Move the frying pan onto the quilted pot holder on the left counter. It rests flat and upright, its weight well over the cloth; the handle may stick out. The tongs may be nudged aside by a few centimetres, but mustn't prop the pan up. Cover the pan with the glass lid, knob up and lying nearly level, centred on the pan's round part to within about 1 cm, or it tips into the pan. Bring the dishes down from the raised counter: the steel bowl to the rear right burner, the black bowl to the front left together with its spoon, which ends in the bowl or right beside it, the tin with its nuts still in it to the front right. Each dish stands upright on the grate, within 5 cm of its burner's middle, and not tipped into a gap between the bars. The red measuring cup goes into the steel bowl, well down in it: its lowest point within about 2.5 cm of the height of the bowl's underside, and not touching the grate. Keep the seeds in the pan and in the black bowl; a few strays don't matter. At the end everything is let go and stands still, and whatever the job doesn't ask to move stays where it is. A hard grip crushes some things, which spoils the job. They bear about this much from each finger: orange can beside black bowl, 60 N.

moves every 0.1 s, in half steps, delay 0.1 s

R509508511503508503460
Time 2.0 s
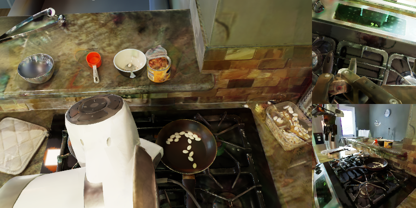C553 R492651279510598480404505474089e504580175

R521514521504514504460
R542530546510530509460
R561544567514544515467
R579558586518558519477
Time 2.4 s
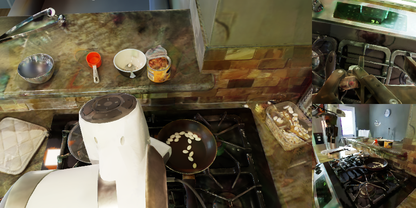C553 R496653284505598483401503484056e504579177

R588568597520568523487
R593572603521572524500
R593574606523574526500
R594572608523574526500
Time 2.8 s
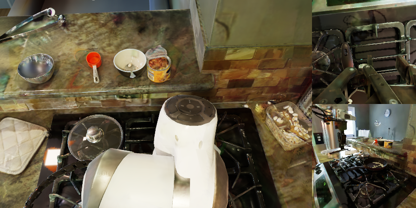C553 R510663298490599495402491517042e503576184

R593572609521576524500
R593568606520572523500
R590566604520570523500
R584560596517564520500
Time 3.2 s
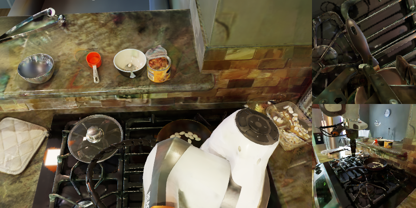C553 R524673313479597512416476548042e504573196

R579554589517560517500
R571546579514552515500
R565538574512548513500
R556528566511540512500
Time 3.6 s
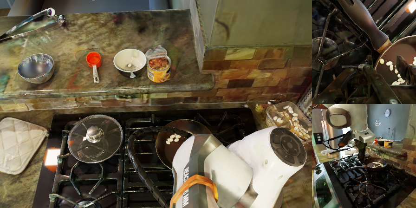C553 R534681324475593526434464566042e507572207

R549522559509534511500
R540516549507526507500
R531512541506520505500
R520506531506514502500
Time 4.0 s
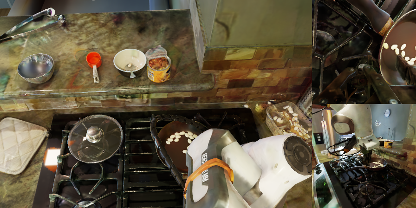C553 R540685329476591532446459574042e508571214

R513500525504508501500
R508496518
R505494515
R507494514
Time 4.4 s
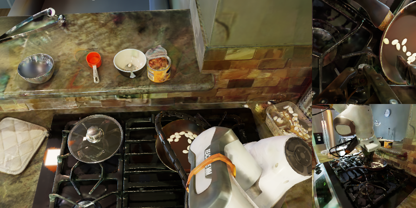C553 R541685331476591533448459575042e509572216

R505496512
R504496511
R503498508
R502500504
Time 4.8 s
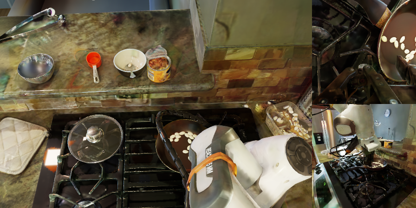C553 R542685332476591535449458575042e509572216

hold
hold
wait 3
R495514503
R492528506
